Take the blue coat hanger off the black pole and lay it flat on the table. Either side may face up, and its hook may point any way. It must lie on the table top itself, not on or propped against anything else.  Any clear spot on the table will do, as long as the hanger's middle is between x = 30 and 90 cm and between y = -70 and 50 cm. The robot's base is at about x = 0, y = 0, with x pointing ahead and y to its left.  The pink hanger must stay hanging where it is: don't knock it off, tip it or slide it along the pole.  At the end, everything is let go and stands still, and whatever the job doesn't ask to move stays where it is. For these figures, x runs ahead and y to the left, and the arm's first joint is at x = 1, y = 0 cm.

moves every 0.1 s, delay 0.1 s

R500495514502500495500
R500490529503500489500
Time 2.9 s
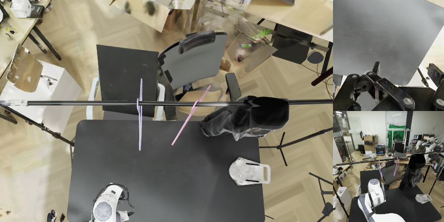C572 R422867251488598515404492472088e457801123

R500486540505500485500
R500483550505500483493
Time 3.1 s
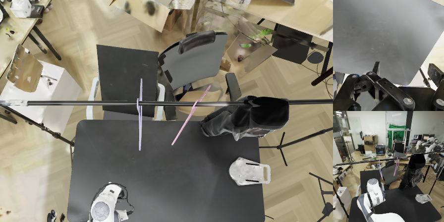C572 R422865254495598517404500471088e456800126

R501482555506501482493
R503483552505501483494
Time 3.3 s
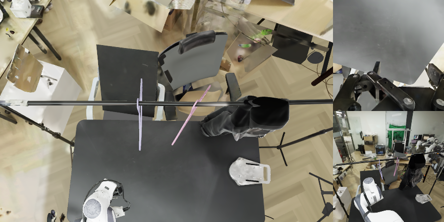C572 R422863260503598520405509471080e454799131

R504483552505502482500
R505481552505502481500
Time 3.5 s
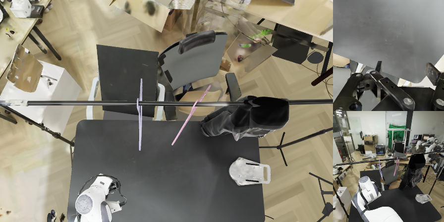C572 R422861267511596524406518471080e453799137

R505483544504502483500
R505482546504502482493
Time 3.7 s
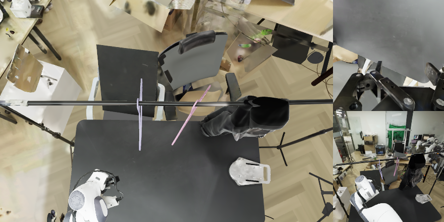C572 R422859274521594527408528471080e452799143

R507481548505502481493
R506483540504502484494
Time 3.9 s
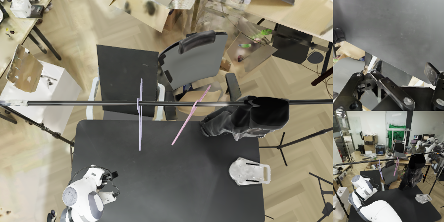C572 R423857279529591529412538472073e450799148

R506483542505502483500
R508482545506502480500
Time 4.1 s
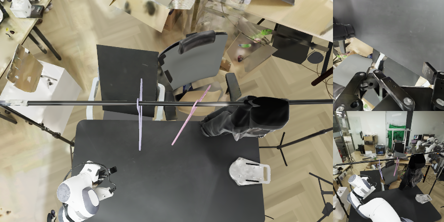C572 R424856285537588531415545473073e449800154

R510480548507502477492
R508481549507502477493
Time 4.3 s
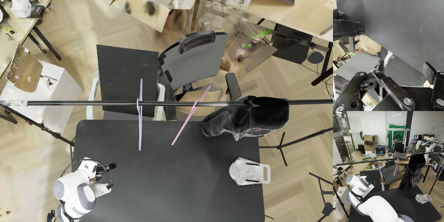C572 R426853291547581535421556474071e448801159

R507482548508502476491
R508483546508502476500
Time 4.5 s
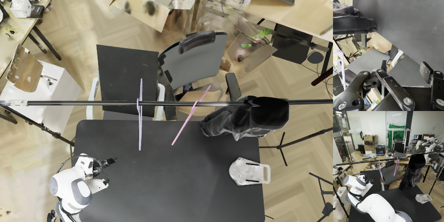C572 R428851297556573538429567476065e447803166

R509484543508502476493
R510484541508502476500
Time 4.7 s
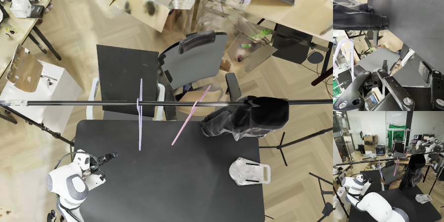C572 R429849303565564541439576479061e445805171

R511485538509502476493
R513485535509502476500
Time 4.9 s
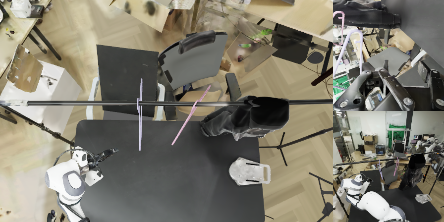C572 R431848309573553544449584482058e443808176

R515486532509502476492
R515487528509502476500
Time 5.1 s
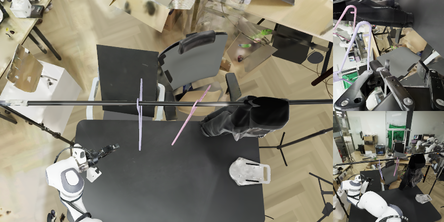C572 R433847314579542546460591485054e442810180

R511489520507502483500
R510490516507502484500
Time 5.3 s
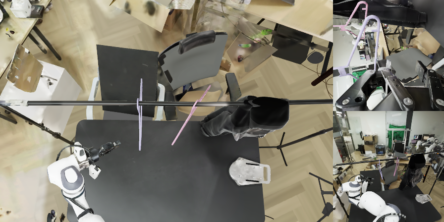C572 R435846317583532547470595488050e441812183

R510488514507501485500
R511487512507501485500
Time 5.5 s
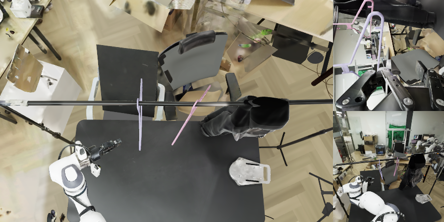C572 R436846319584525548477597491050e440813184

R508490509506501489500
R508493506505501490493
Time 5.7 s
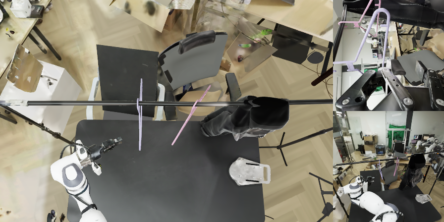C572 R438845321586518548483598493050e439814186

R508493504505501490493
R508493503505501489495
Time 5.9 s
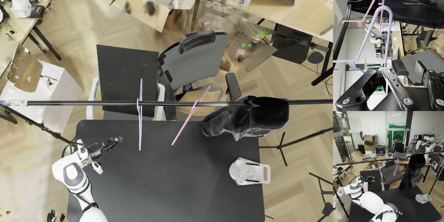C572 R439844322586514549487599494043e439815186

R509493503506501488500
R509494503506501488500
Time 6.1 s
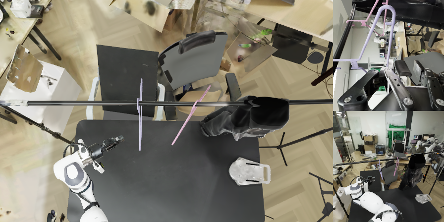C572 R440844323587509549492600495043e439815187

R507494502505501491500
R504495500504501494500
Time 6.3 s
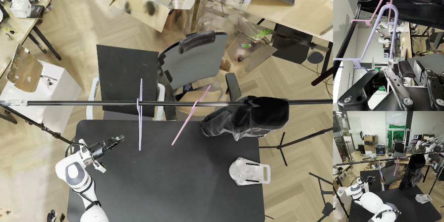C572 R441844324587504549497600497043e439816188

R502494499503501496500
R501493498503501497500
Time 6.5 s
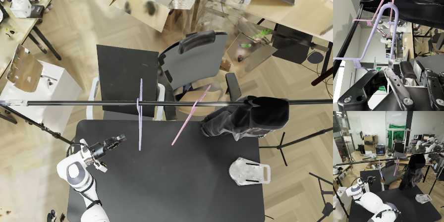C572 R442845324587503549498600497043e439816188

R500493497503501498500
R501493498503501498500
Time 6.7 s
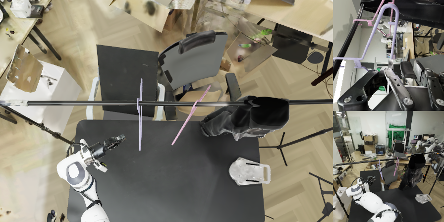C572 R442844324587502549498600498043e438816188

R501495498
R501497499
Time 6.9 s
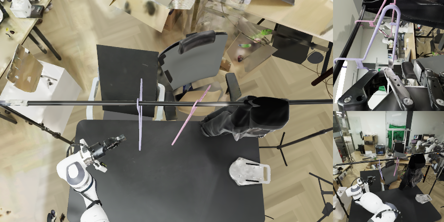C572 R442843324588501548499600499043e438816188

hold
hold
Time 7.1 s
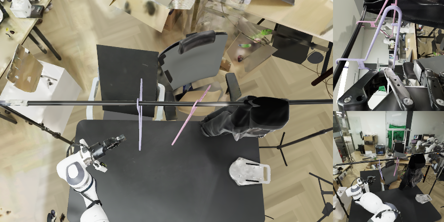C572 R442843324588500548500600500043e438816188

hold
hold
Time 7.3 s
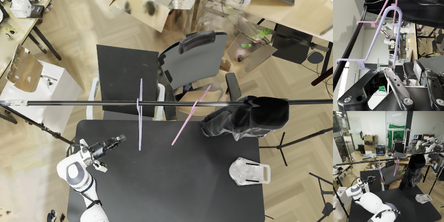C572 R442843324588500548500600500043e438816188

R513498506
R527495512
R530495514
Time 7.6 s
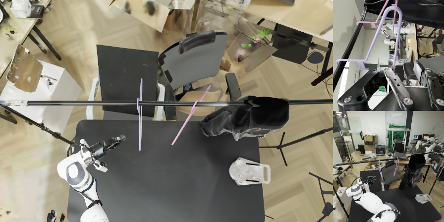C572 R445842325588499547501600501043e439816188

R536495520
R539495523
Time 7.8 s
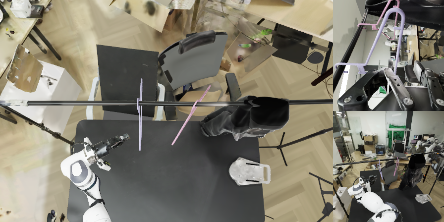C572 R449842326589498546502600501043e440816189

R534495521499498502500
R531495520499498502500
